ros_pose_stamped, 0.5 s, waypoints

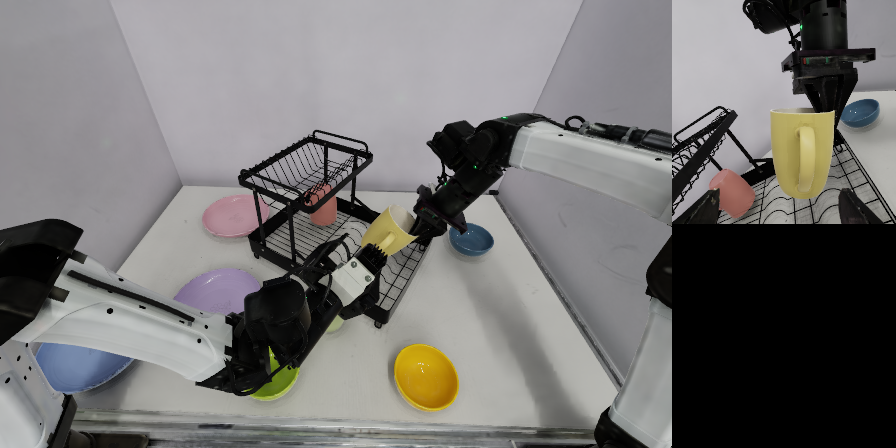R 335 -146 192, 0 48 -88, 22 85 47, 5. L 243 -34 235, 84 -54 7, -44 -73 -52, 74. Camera -90 4 591, 76 0 -66, 2 -100 1
right_pose: {position: {x: 0.3345, y: -0.1464, z: 0.1919}, orientation: {x: -0.108, y: -0.963, z: -0.247, w: 0.025}}
right_gripper: {position: 0.0054}
left_pose: {position: {x: 0.2433, y: -0.0340, z: 0.2346}, orientation: {x: 0.578, y: -0.365, z: 0.730, w: 0.010}}
left_gripper: {position: 0.0739}

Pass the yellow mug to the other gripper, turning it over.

right_pose: {position: {x: 0.3390, y: -0.1266, z: 0.2135}, orientation: {x: -0.095, y: -0.950, z: -0.296, w: 0.014}}
right_gripper: {position: 0.0000}
left_pose: {position: {x: 0.2432, y: -0.0339, z: 0.2347}, orientation: {x: 0.579, y: -0.363, z: 0.730, w: 0.008}}
left_gripper: {position: 0.0744}
